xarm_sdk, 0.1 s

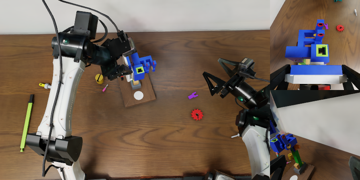R 374 -235 313, 75 66 0, 65 -74 -19, 88. L 396 60 322, 17 -69 -70, -97 -24 0, 68. Camera 50 42 932, 38 -1 -93, -3 -100 0
right.set_servo_cartesian([374.3, -234.6, 313.4, -91.5, -79.3, -47.2])
right.set_gripper_position(836)
left.set_servo_cartesian([395.8, 59.7, 321.5, -179.9, -45.4, -76.2])
left.set_gripper_position(644)

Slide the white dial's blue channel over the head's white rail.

right.set_servo_cartesian([374.2, -234.5, 313.5, -91.2, -79.4, -47.5])
right.set_gripper_position(849)
left.set_servo_cartesian([395.7, 51.2, 318.8, -180.1, -44.9, -76.4])
left.set_gripper_position(264)
